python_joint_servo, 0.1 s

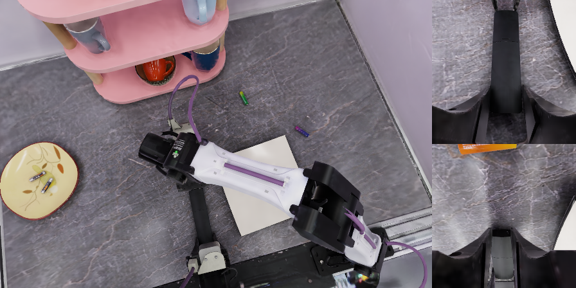R joints 50 130 105 -61 6 53, 266 38 25, 12 0 -99, -5 -100 -1, 22. L joints -95 105 45 -35 -69 -96, 123 43 20, 93 -4 -37, -4 -100 1, 38. Camera 155 13 746, 27 -8 -96, -26 -97 1
right.servo_j([0.869, 2.272, 1.841, -1.072, 0.106, 0.931])
right.gripper.move(0.022)
left.servo_j([-1.655, 1.825, 0.778, -0.615, -1.199, -1.682])
left.gripper.move(0.038)

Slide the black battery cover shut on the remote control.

right.servo_j([0.856, 2.297, 1.899, -1.127, 0.094, 0.910])
right.gripper.move(0.054)
left.gripper.move(0.000)
